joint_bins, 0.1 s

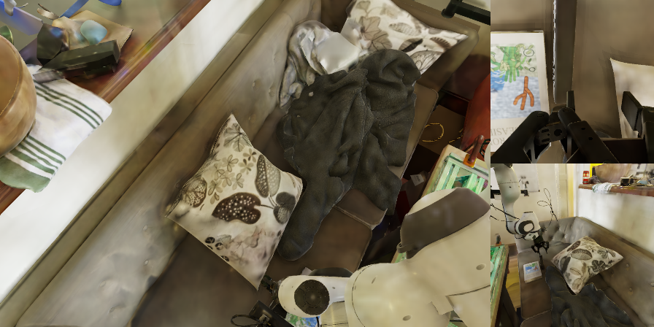R joints 68 56 -9 -127 26 186 129, 314 364 123, 17 -2 -99, 99 -1 17, 51. Camera 340 496 1188, 25 -37 -89, -83 -55 0

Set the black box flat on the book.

115 113 131 118 125 128 121 150
